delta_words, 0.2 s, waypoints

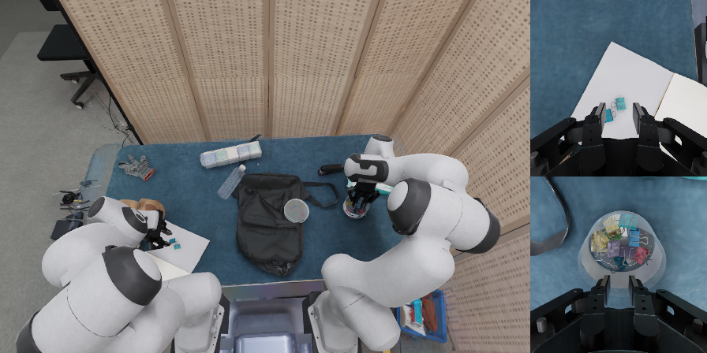R 398 1080 498, -5 93 -36, 99 1 -11, 24. L -382 1046 341, 34 94 2, 5 0 -100, 34. Camera 1160, 0 86 51, 100 0 0

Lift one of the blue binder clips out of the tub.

R right 1 down 19 away 2 tipnear 1 close 1 L right 0
